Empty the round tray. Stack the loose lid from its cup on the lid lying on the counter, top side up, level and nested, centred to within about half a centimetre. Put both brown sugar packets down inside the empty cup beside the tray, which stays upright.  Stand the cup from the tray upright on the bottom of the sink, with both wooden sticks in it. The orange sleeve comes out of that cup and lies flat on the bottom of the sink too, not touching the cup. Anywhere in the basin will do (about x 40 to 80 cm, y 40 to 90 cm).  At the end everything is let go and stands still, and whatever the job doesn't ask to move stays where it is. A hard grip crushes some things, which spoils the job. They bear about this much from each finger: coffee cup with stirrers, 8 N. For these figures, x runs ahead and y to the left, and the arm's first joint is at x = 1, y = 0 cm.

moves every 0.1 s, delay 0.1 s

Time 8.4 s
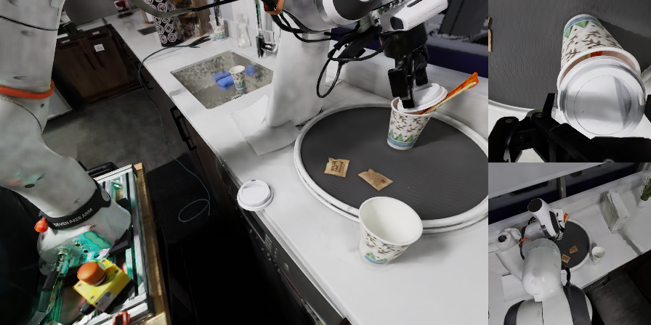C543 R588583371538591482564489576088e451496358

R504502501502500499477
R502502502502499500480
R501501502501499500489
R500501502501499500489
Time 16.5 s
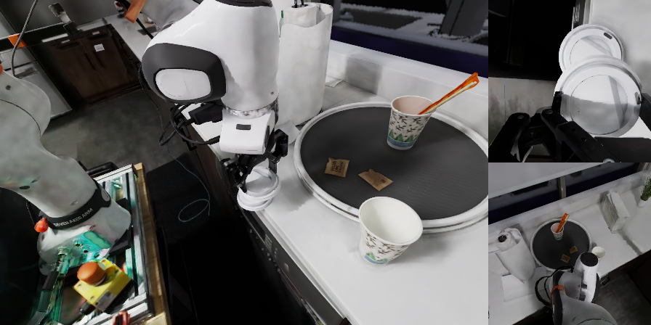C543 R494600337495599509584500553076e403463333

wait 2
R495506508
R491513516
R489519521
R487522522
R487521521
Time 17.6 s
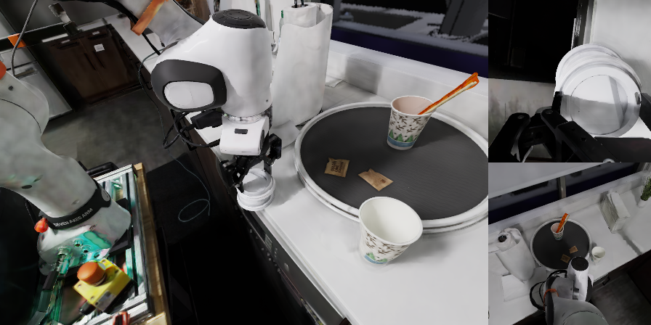C543 R491607343494600507584501555076e408464336

R494509507
R495509507
R495509506
R495510506
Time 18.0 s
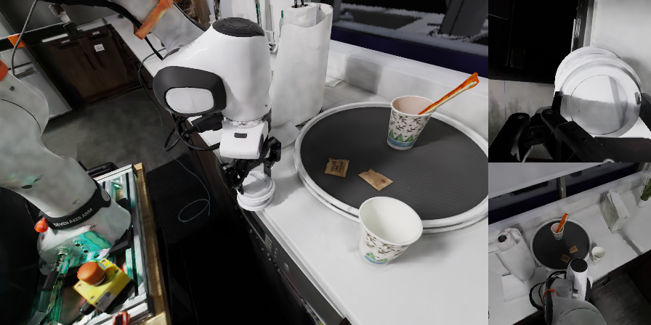C543 R491610344494600507584501554076e409464337

R495511505
R495509505
R495506505
R496503505
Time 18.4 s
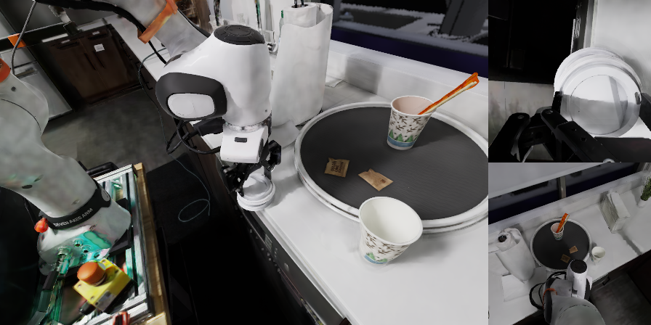C543 R490612344494600507584502553076e411465338

R496501505
R496501506
R496501506
R496501504
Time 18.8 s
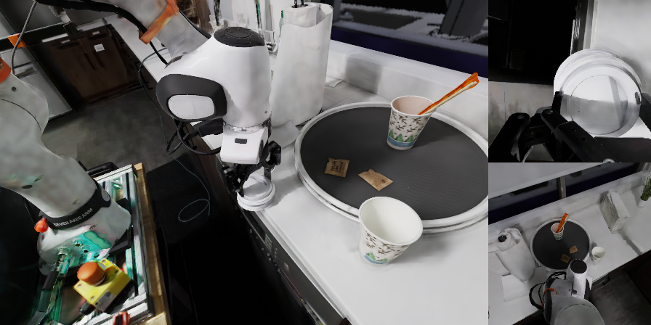C543 R490613345494600507584501553076e412465338

R496500502
R498499500
R499498499
R500498499
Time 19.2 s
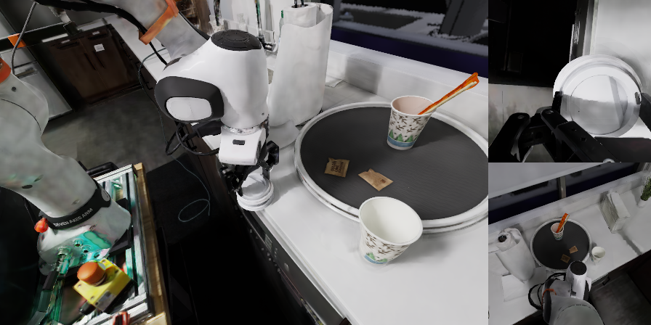C543 R489613346494599508584500554076e412465338

R500498499
R499498499
R499498499
hold
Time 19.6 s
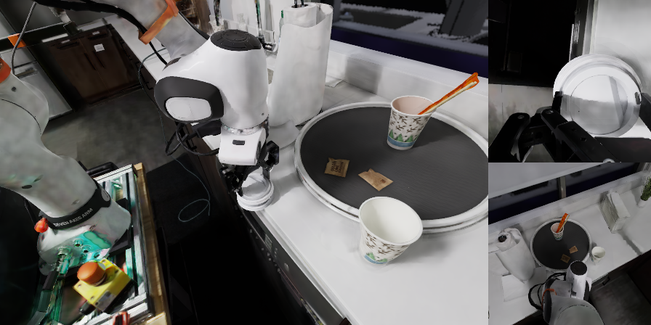C543 R490613345495599509584500554076e411465338

hold
hold
hold
hold
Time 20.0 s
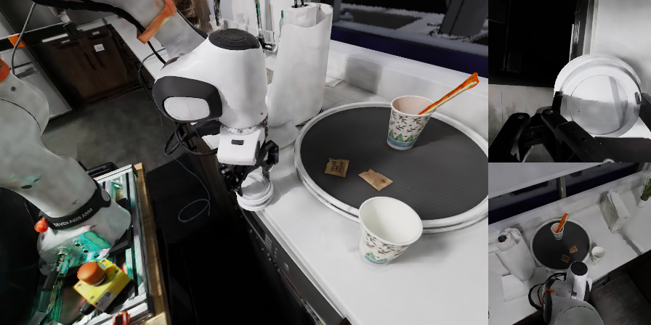C543 R489613345495599509584500554076e411465338

hold
R500502500
R500504500
R500506500
R501507500
R502509499
R503510499
R503510499
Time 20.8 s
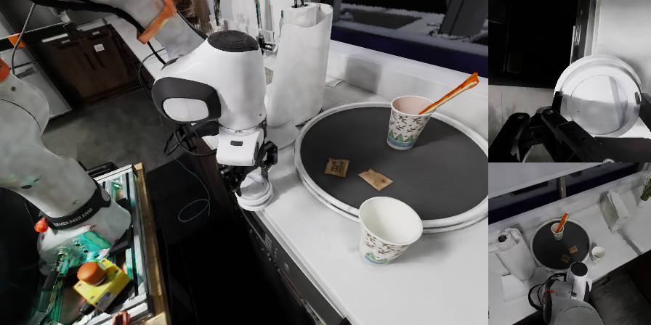C543 R489613346495599509584499554076e411465338

R503509499
R503508499
R503506499
R503506499
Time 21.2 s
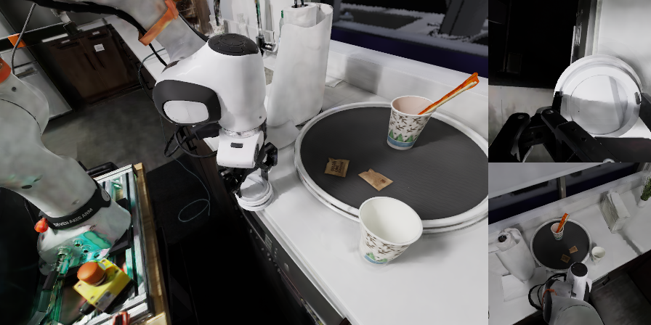C543 R489614345495599509584499554076e412465338

R503505499
R503504500
R503502500
R503500500
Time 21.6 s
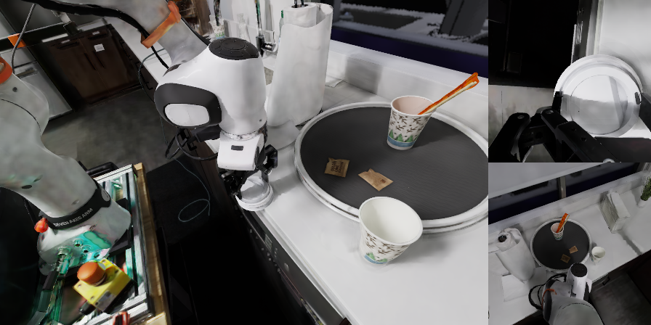C543 R489616345495599509584500554076e413465339

R503499501
R502499501
R501499501
hold
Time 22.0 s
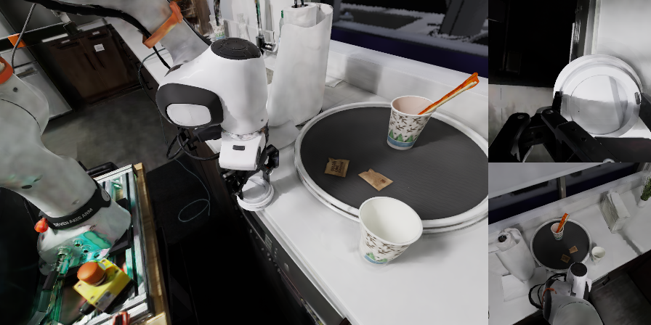C543 R489616345495599509584500554076e414466339

hold
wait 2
R499500500500500501514
R499500500500500501513
R499500500500500501513
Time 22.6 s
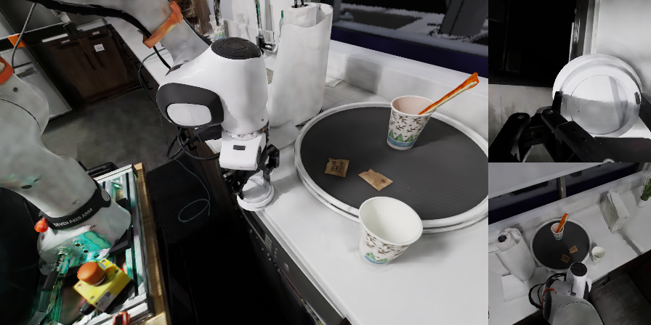C543 R490616345495599509584500554080e414466339

hold
hold
hold
hold
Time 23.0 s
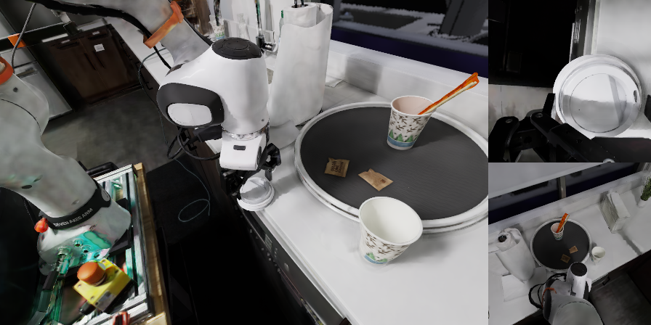C543 R489616345495599509584500554088e414466339

hold
hold
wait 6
R500490500
R500481500
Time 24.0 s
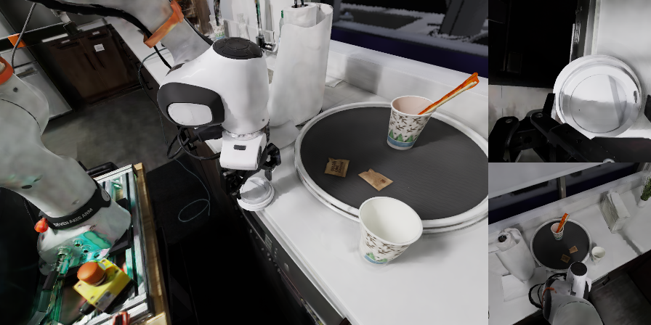C543 R489616345494599509584500554088e413466339

R506466499
R511453498
R523460497499502498500
R534473496498503498500
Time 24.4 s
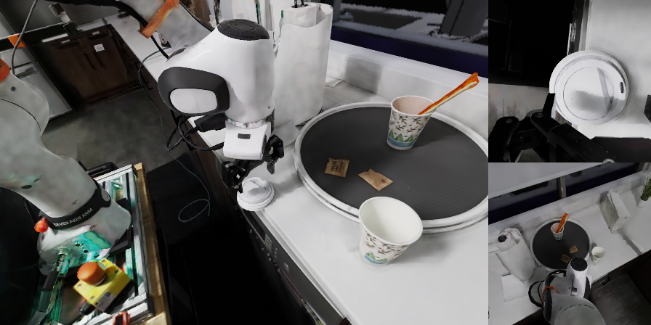C543 R492609346493599509584501554088e411465338

R541487494498503498500
R533498494497503500500
R537504493497503500500
R541507493497503500500
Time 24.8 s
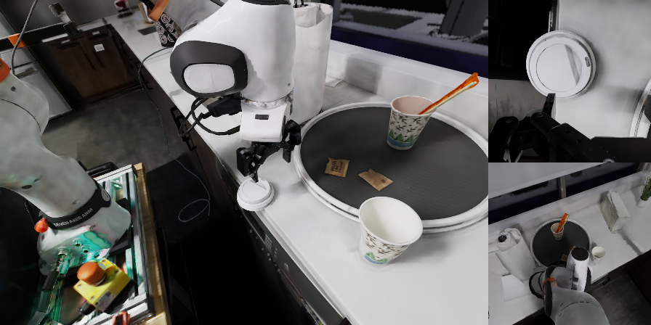C543 R503602345496600509585498553088e412465338

R548506494497503500500
R540505495498503501500
R542505496498504501469
R544505496498504500469
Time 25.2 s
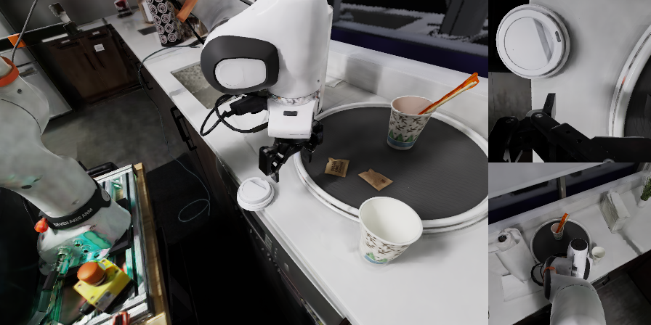C543 R514603344497600506585499552087e420468341

R549505495498504500472
R540505496499503500482
R542505496499504500492
R545505496499504500500
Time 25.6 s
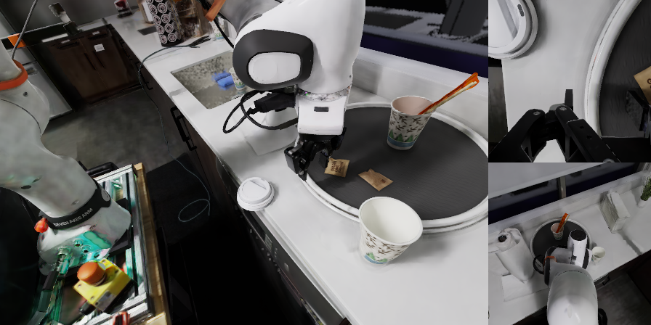C543 R526604343498600505586500550057e429473343

R550504496498504499500
R542504497499503500500
R543505497499503500500
R545506497499504500500
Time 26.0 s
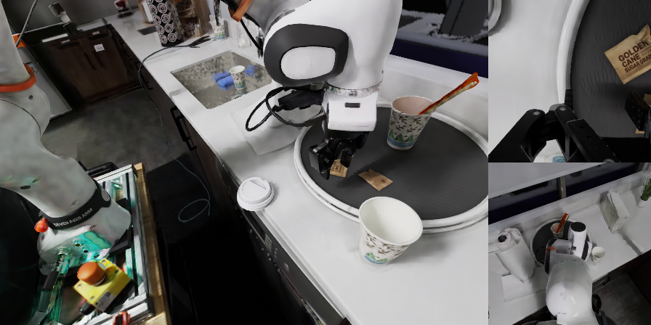C543 R538604342498600503587500549057e436478345

R548505497499504499500
R542505498499504499500
R538505498499503500500
R533505499499503500500
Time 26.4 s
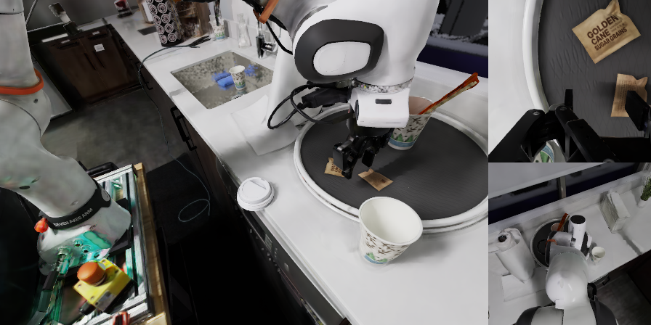C543 R549604341499600501588500548057e443484347

R529504499500503500500
R526504499500503500500
R522503499500503500500
R519503499500503500500
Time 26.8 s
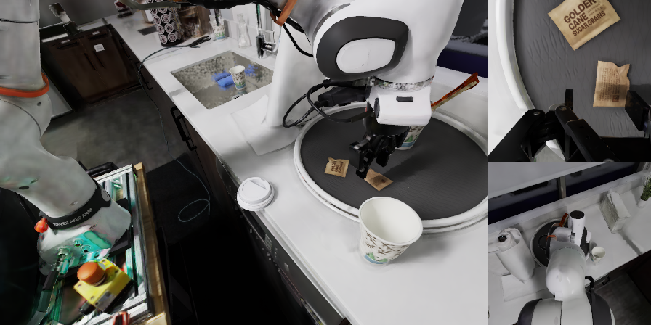C543 R556605341499600500588501547057e448489348

R516502499501503499500
R515502499501503499500
R514502499501503500500
R513502500
